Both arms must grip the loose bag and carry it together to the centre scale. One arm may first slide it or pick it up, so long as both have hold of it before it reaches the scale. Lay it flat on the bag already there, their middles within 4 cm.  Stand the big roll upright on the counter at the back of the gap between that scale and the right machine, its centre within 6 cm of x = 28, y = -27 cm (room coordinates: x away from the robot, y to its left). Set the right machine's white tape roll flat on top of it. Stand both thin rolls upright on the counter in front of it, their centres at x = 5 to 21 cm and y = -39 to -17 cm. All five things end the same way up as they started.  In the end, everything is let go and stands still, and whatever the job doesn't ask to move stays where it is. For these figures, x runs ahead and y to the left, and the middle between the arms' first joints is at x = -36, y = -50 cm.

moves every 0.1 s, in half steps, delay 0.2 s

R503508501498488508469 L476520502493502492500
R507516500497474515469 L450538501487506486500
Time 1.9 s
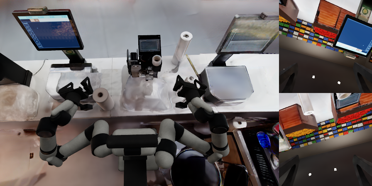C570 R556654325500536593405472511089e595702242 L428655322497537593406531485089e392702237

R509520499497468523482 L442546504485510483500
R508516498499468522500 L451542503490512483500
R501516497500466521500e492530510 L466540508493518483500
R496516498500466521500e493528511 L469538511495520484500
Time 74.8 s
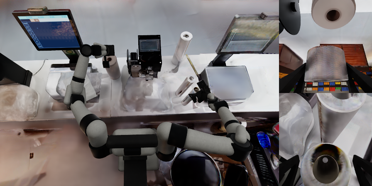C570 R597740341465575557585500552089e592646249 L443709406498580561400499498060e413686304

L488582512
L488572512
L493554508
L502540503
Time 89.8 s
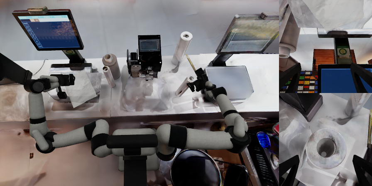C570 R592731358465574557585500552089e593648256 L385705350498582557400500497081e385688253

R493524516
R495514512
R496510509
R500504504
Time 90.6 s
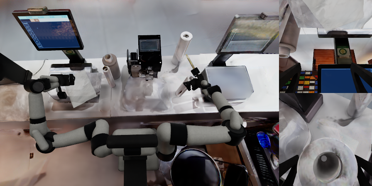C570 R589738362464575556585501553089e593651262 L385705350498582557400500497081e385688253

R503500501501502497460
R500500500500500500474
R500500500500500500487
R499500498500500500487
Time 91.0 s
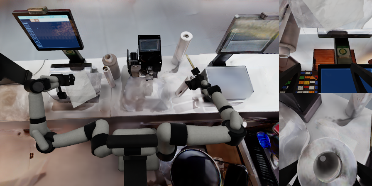C570 R589738362466575557585500552063e593651262 L385705350498582557400500497081e385688253

R499500498500500500487
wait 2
R498492501
R499486498
R496470498
R499454498
R498428501
R496414500
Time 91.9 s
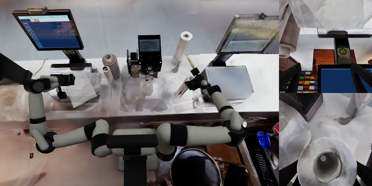C570 R589737361465576555585501552063e593650261 L385705350498582557400500497081e385688253

R477414484504492500490
R462422467504486500490
R441442442504480500490
R433454428503476498490
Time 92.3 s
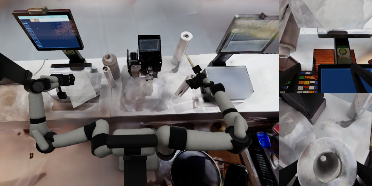C570 R585724357463576554584502555063e592646253 L385705350498582557400500497081e385688253

R418462430503474498490
R411462443505476497490
R396472457506478499490
R389480465504480500490
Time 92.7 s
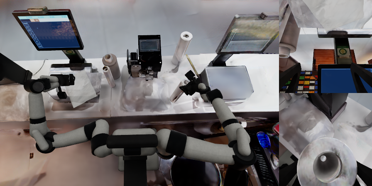C570 R569717343454575547574502568063e589642241 L385705350498582557400500497081e385688253

R383486474503480498490
R380486480503480498490
R376490482503478498490
R371492481503478501490
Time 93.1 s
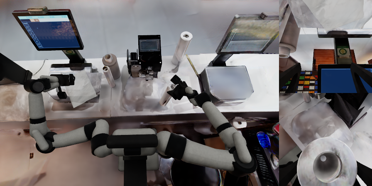C570 R546715335448575541564502577063e588642237 L385705350498582557400500497081e385688253

R371492485503478501490
R371492489502478499490
R370492499502480499490
R368496500503480501490e501530625
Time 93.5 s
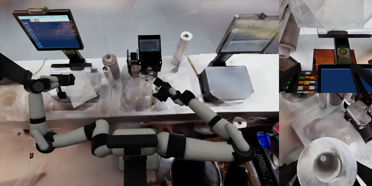C570 R522715332443575534552501585063e590643248 L385705350498582557400500497081e385688253

R367500506501480502490e489538636
R370508507499482503490
R372508510498482501490
R371496524504482502490
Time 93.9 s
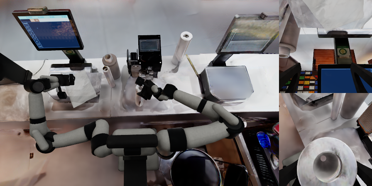C570 R496714333439575527541500591063e588648271 L385705350498582557400500497081e385688253

R374502527503484501490
R380508528501488502490
R388510538501500502490
R394512545501508502490
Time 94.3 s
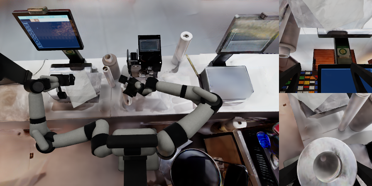C570 R473717338437575521532500595063e576656295 L385705350498582557400500497081e385688253

R399516550501510502490
R402518550501508502490
R416526551502510503490
R430532550503514505490
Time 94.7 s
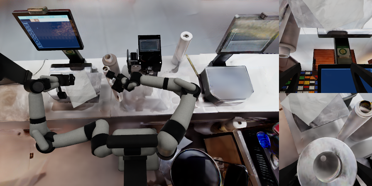C570 R454721348439575525538500593063e559664310 L385705350498582557400500497081e385688253

R451540547504516507490
R465546543507516508490e458528511
R480542530503510505490e471512505
R486526520
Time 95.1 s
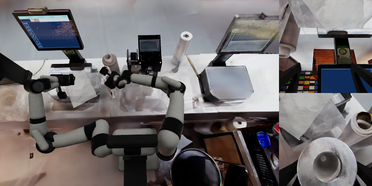C570 R443730358440574531547501588063e546671316 L385705350498582557400500497081e385688253

R486506513
R488508503
R492506502
R493500504e490484499
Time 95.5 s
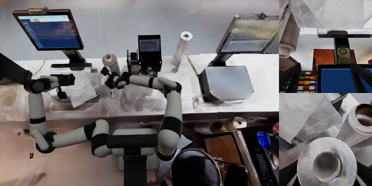C570 R442737361441573534550501587063e543674316 L385705350498582557400500497081e385688253

R496498505e492482498
R500498504
R502500503
R500498504
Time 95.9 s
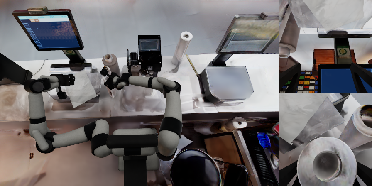C570 R440738361440572534549501587063e541672316 L385705350498582557400500497081e385688253

R500498504
R500498504
hold
hold
hold
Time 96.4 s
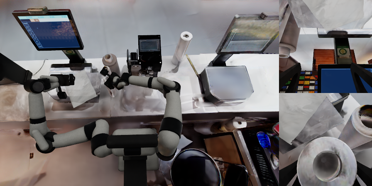C570 R441738361440572534550500587062e541672316 L385705350498582557400500497081e385688253

R500498500502500499524
R500498500502500499524
R500500500500500500518
hold
hold
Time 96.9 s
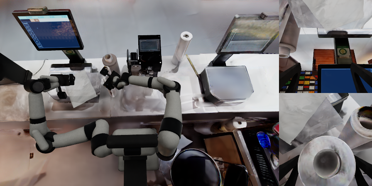C570 R441737361440572534550500587084e541672316 L385705350498582557400500497081e385688253

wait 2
R502496496
R508490493
R517480490
R524472490
R536460486e530448485
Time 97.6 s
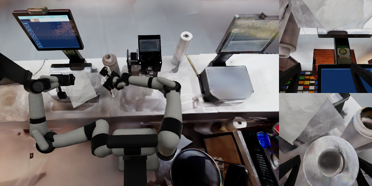C570 R440736360439572534549500587085e542671316 L385705350498582557400500497081e385688253

R542456478e534436478
R549454465501498497500
R553456453
R560468440498498497500
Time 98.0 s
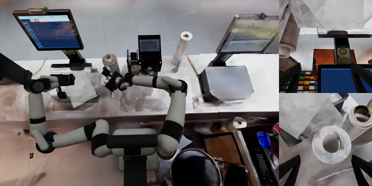C570 R447728355439572533549500587085e548662313 L385705350498582557400500497081e385688253

R560476437498496497500e547438454
R550480447e533436453
R538476455501496497500
R524480470
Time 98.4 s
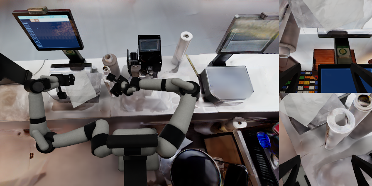C570 R457723343440574531546500589085e558653306 L385705350498582557400500497081e385688253

R521492476
R512500488e497472483
R503498494e490474487
R501494502
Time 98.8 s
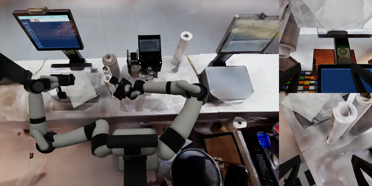C570 R462720337440574531545500589085e562647301 L385705350498582557400500497081e385688253

R497496499
hold
hold
hold
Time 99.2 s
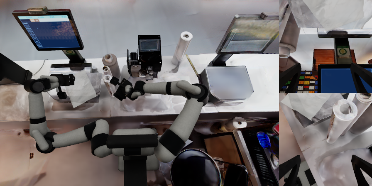C570 R463720337440574531545499589085e561644299 L385705350498582557400500497081e385688253

hold
hold
hold
hold
hold
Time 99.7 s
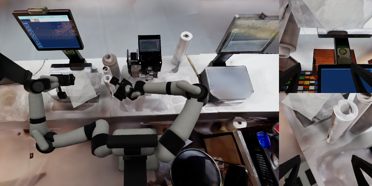C570 R462720337440574530545500589085e561644299 L385705350498582557400500497081e385688253

hold
hold
hold
hold
